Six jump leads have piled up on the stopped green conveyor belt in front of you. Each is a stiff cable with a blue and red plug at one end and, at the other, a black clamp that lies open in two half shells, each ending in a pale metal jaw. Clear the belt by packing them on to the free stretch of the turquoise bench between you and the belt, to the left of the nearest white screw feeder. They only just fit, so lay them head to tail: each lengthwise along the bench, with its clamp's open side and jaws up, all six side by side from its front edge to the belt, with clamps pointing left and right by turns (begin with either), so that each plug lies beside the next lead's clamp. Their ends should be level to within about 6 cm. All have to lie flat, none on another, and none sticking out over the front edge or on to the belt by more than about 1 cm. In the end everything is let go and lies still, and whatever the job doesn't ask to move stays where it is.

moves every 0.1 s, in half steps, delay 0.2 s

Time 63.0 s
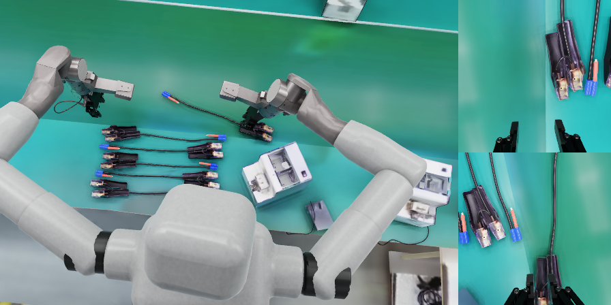C572 R514783365464593512532500595017e595704303 L397786376500600499490499400046e375693302

R482524524498508496500 L467492515500500500523e507488505
R478526522498508496500 L461490516500498502515e507486507
R483514512 L475490513
R489512509500504500500 L491494507
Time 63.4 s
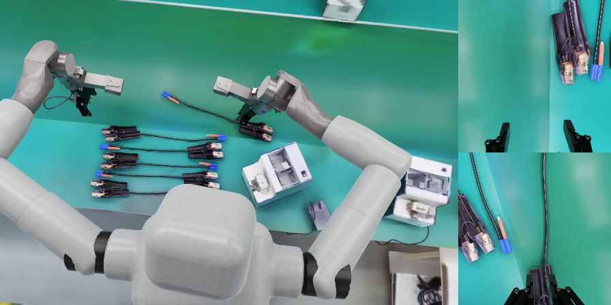C572 R511787370467594513537500593017e590707307 L390785379501600499491499400068e375692302

R489512511 L498498504
R489512509498504498500 L498496504
R489510507 L500496502
R489510509 L500498502
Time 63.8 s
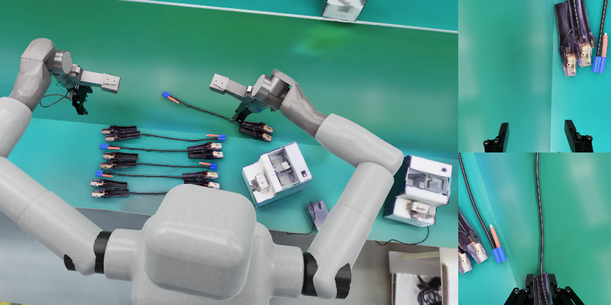C572 R509789372468594514540500592017e586709309 L388784380500600500491500400069e376691303

R491510509500502500500
R491510507498504500500
R492508505e487492509
R494504503e491490507
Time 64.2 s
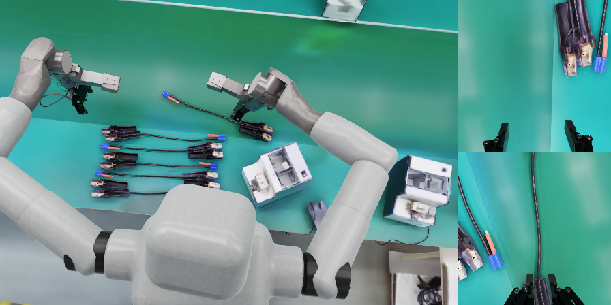C572 R507791374469594514541500591017e584710310 L388784380500600500491500400069e376691303

hold
hold
hold
hold
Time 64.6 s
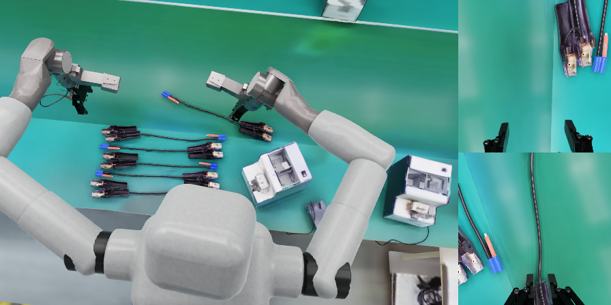C572 R506792375469594514542501591017e582710311 L389784380500600500491500400070e376691303

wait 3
R500524502
R500546502
R502566496
R501568494500500498500
R501556494
R499542492
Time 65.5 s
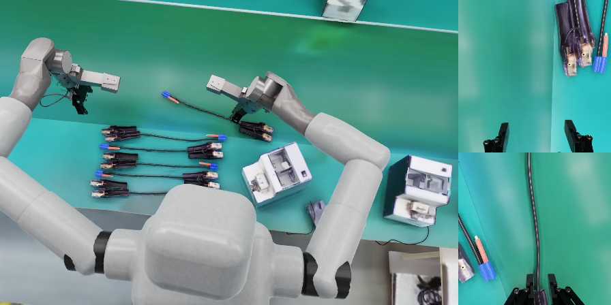C572 R506800376469594515542500591017e580713311 L389784380500600500491500400069e376691303

R500528496
R500522496
R500512498498500500483
R500506496498500500483
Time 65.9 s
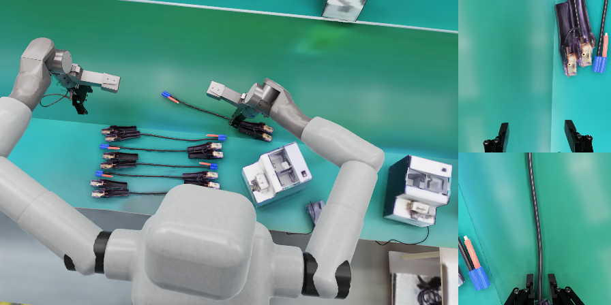C572 R506807375470594515542499591017e579716311 L389784380500600500491500400069e376691303

R500502498500500500492
hold
R500502496
R502502496
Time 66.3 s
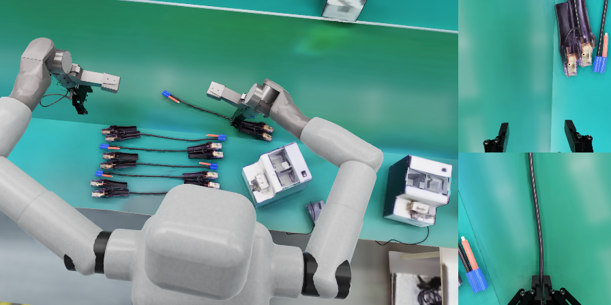C572 R506808376470594515542499591005e579717311 L389784380500600500491500400069e376691303

R502494498
R502484498
R500458500
R498436502
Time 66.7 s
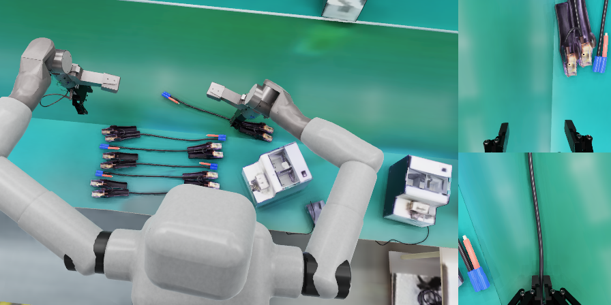C572 R507808375470594514542500591005e579716311 L389784380500600500491500400070e376691303

R499416506
R499406506
R499438506
R499474506
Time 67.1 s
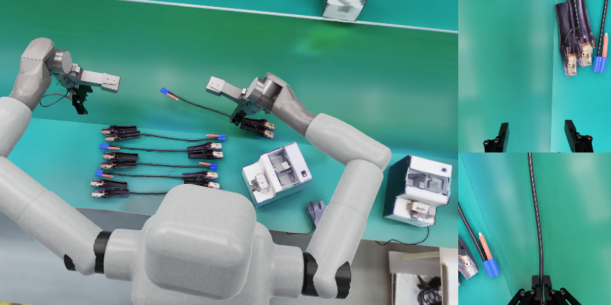C572 R507796374470594513542500591005e581712311 L389784380500600500491500400070e376691303

hold
hold
R482498486
R463500474500496500496
R446502461500492500496
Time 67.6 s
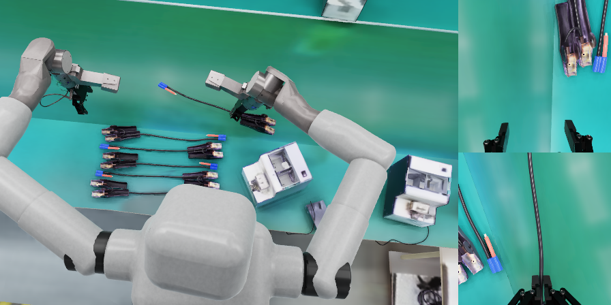C572 R506790375470594515542499591005e582709311 L389784380500600500491500400070e376691303

R445502457500492500496
R443502454500492502496
R445502453500494502496
R445502451498492502496e481500508
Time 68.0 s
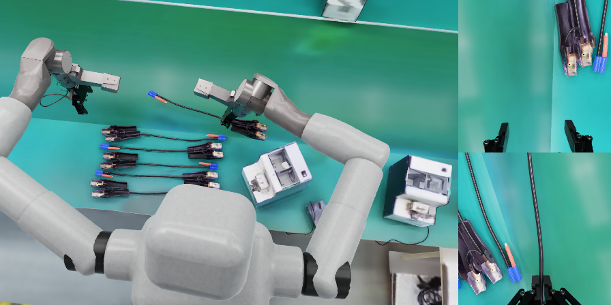C572 R498791368470594514539499592005e580711312 L388784380500600500491500400070e376691303

R447502451498492502496e479494510
R453500457502492498496
R453500455502492498496
R448502447500492502496
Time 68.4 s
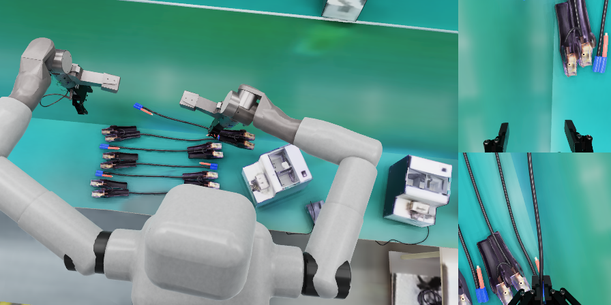C572 R488791359469594513535499594005e577712313 L388784380500600500491500400070e376691303

R450502447500494502496
R454502444500494502496e479492510
R454502442498492502496e477482512
R463500450502490498496
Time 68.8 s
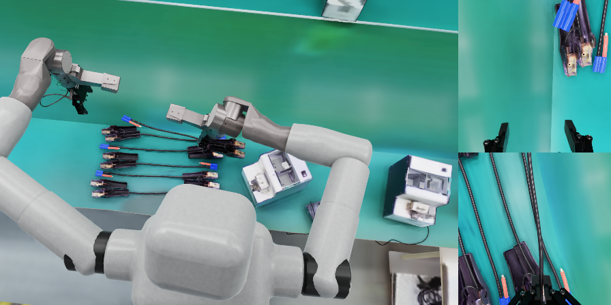C572 R479792350468594512532499595005e573716314 L388784380500600500491500400070e376691303

R462500448502492500496
R462502440500492500496
R463502437498492500496e477494508
R463500437500492502496e475482511
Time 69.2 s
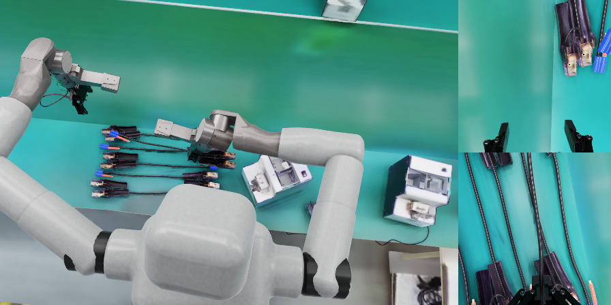C572 R472792340468594511527498596005e569715316 L388784380500600500491500400070e376691303

R470500443504492500496
R474500438502492500496
R473502434498492500496
R477502434498494502496e475482509
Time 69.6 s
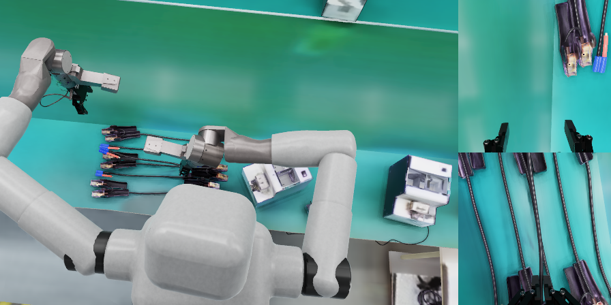C572 R465792328468594511523497597005e565714317 L388784380500600500491500400070e376691303

R479500434500494502496e473472511
R486502439504492498496
R482506438502492500496
R481514434500492500496
